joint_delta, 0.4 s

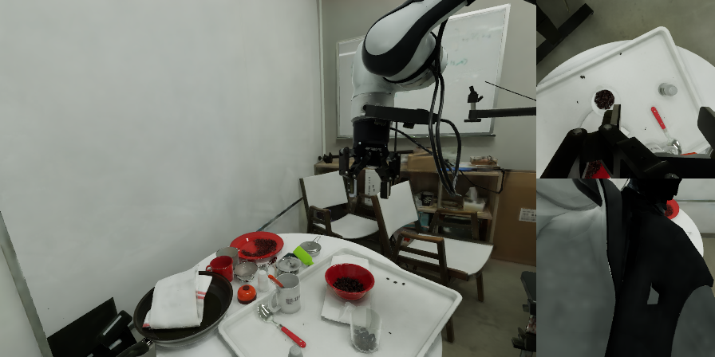R joints -5 1 -4 -124 20 116 26, 510 -7 442, -7 32 -94, 70 69 18, 69. Camera 385 552 639, 55 -79 -26, -83 -55 -7

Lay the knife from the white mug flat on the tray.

R492618496587558531554494
